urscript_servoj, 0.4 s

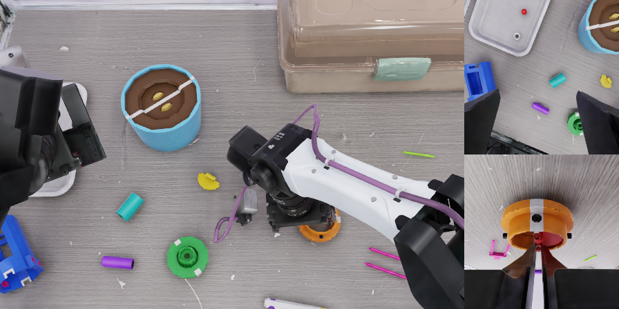R joints 46 119 87 -68 12 -45, 267 -116 44, 2 -25 -97, 100 4 1, 8. L joints -17 70 79 -64 -27 -32, 281 284 257, 63 28 -73, 40 -92 -1, 90. Camera 0 8 856, 42 4 -90, 2 -100 -4
servoj([0.7987, 2.0720, 1.5141, -1.1848, 0.2017, -0.7936]) # right
rq_move(233) # right
servoj([-0.2982, 1.2284, 1.3823, -1.1100, -0.4759, -0.5525]) # left
rq_move(0) # left

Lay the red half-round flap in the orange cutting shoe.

servoj([0.8006, 2.0923, 1.4988, -1.1566, 0.2016, -0.7917]) # right
rq_move(255) # right
